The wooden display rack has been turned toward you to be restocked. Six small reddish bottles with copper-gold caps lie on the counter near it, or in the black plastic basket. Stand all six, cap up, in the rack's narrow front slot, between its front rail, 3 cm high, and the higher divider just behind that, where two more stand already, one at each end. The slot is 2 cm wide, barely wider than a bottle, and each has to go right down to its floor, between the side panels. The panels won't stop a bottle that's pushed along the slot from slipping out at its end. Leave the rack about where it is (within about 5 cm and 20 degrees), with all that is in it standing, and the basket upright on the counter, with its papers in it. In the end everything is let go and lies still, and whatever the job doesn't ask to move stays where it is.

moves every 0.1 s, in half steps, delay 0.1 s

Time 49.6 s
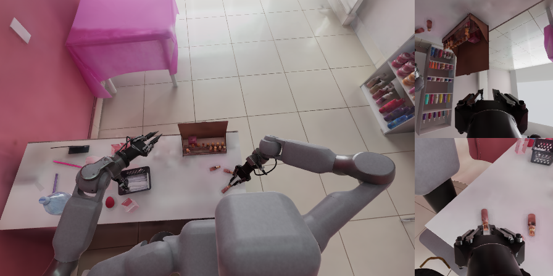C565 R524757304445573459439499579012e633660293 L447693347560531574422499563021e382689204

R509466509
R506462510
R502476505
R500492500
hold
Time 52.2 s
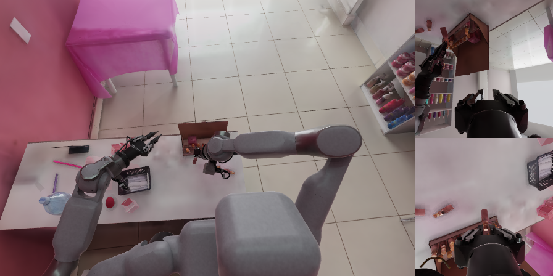C565 R480736337465589530407464500012e587629309 L447693347560531574422499563021e382689204

R481508528531480489490
R490506510517488493490e480502508
R495506509517490493490e485506508
R491506513525484491490
R495508504517488493490
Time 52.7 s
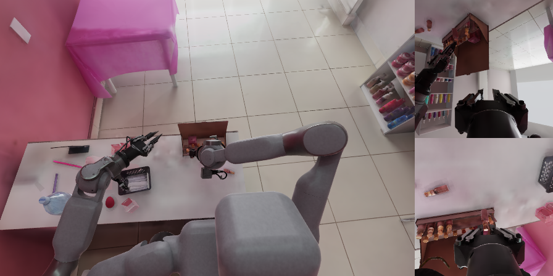C565 R477737341467584544406473480012e579627310 L447693347560531574422499563021e382689204

R499508506518488491490
R497506514526486489490e471506507
R496506503518490491490e488518514
R498508499518490491490
R494504506527484487490
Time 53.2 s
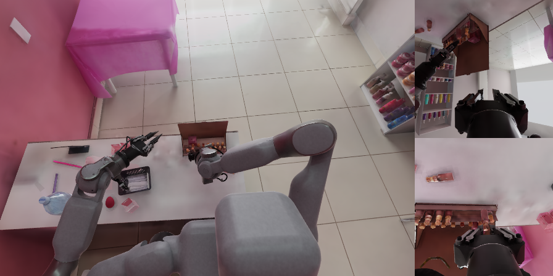C565 R477738344468577555407484468012e572627312 L447693347560531574422499563021e382689204

R500510504525486486490
R502510508522492489490e477524517
R503508506511496492490e499530522
R498508495
hold
